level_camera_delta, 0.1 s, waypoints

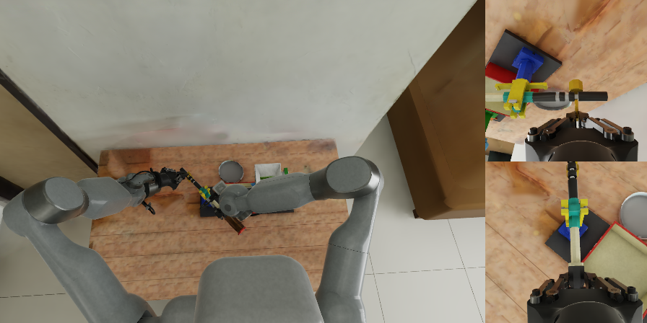R -74 1160 361, -20 96 19, 72 1 70, 25. L -217 1129 502, 50 71 50, -70 0 71, 5. Camera 1272, 0 90 44, 100 0 0

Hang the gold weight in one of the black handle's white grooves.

R500499500500500500475 L500501500500500500495
